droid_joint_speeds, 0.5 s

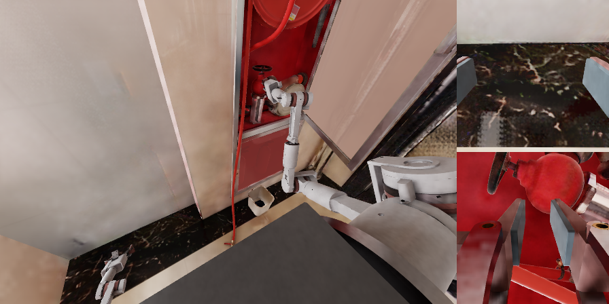R joints 141 -75 -77 -106 -7 77 68, 731 -579 1207, 89 -44 -15, -30 -31 -90, 21. L joints -92 -98 85 -50 29 5 -19, 641 405 416, 74 2 -68, 0 -100 -2, 78. Torso joints 490. Base. Head -29 41. Camera 102 -27 1452, 66 -35 -66, -47 -88 0

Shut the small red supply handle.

[0.01, 0.27, 0.02, -0.01, 0.53, 0.37, -0.54, 0.86, 0.00, 0.00, 0.00, 0.00, 0.00, 0.00, 0.00, 0.00, 0.000, 0.000, 0.000, 0.000, 0.00, 0.00]
